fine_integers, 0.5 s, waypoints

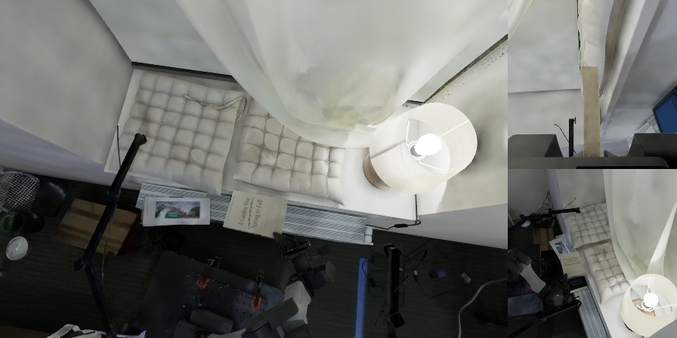R 385 -116 70, 74 66 -13, -10 -8 -99, 21. Camera 364 -45 1046, 22 8 -97, 33 -95 0
38546,-11553,6999,-15860,7140,-6250,2132

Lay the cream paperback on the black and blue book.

37277,-10567,5935,-15348,6857,-5476,0
